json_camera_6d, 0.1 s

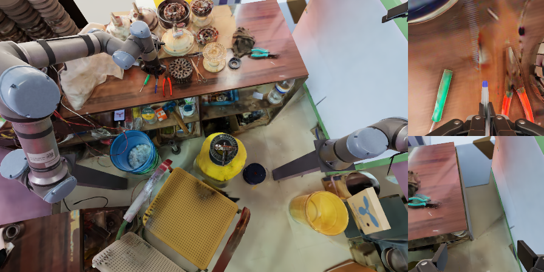R 665 -406 684, -4 -18 98, 100 -5 3, 87. L -258 -327 1079, 0 32 95, 100 3 -1, 7. Camera 962, 0 -31 -95
{"right": {"position": [0.665, -0.406, 0.684], "rotation": [-0.043, -0.983, -0.181, 0.998, -0.048, 0.028], "gripper": 0.087}, "left": {"position": [-0.258, -0.327, 1.079], "rotation": [0.031, -0.946, 0.324, 1.000, 0.030, -0.009], "gripper": 0.007}}

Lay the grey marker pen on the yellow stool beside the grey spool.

{"right": {"position": [0.665, -0.406, 0.684], "rotation": [-0.043, -0.982, -0.181, 0.998, -0.048, 0.028], "gripper": 0.088}, "left": {"position": [-0.257, -0.334, 1.060], "rotation": [0.032, -0.948, 0.318, 0.999, 0.029, -0.013], "gripper": 0.000}}
